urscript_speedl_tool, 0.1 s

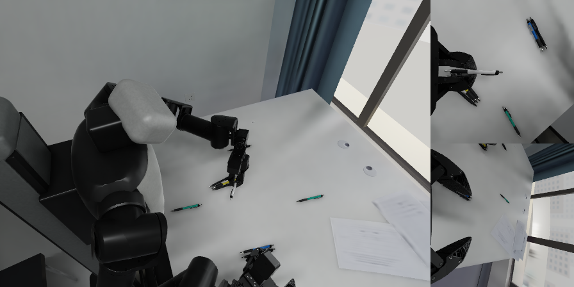R 192 838 240, 66 58 48, 60 -2 -80, 92. L 74 975 618, -8 97 -23, -95 -1 30, 9. Camera 1070, -1 75 66, 100 2 0

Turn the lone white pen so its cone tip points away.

speedl(in_tool([0.000, 0.000, 0.000, 0.00, 0.00, 0.00]), a=5) # right
rq_move(0) # right
speedl(in_tool([0.069, -0.048, 0.035, -0.17, -0.03, 0.66]), a=5) # left
rq_move(255) # left
